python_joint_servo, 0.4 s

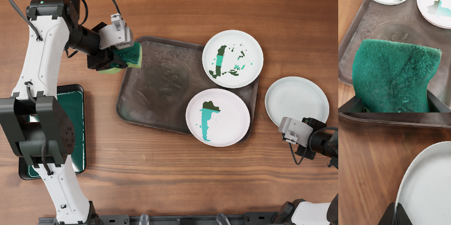R joints -36 89 32 -23 -41 -106, 253 -294 31, 48 46 -75, 87 -37 33, 3. L joints 1 123 112 -77 37 84, 427 156 171, 4 -61 -79, -99 -10 3, 47. Camera 27 29 915, 31 1 -95, -2 -100 -2
right.servo_j([-0.620, 1.553, 0.552, -0.404, -0.709, -1.842])
right.gripper.move(0.003)
left.servo_j([0.014, 2.143, 1.962, -1.347, 0.647, 1.462])
left.gripper.move(0.047)

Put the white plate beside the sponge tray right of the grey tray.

right.servo_j([-0.623, 1.598, 0.548, -0.316, -0.741, -1.851])
right.gripper.move(0.000)
left.gripper.move(0.029)
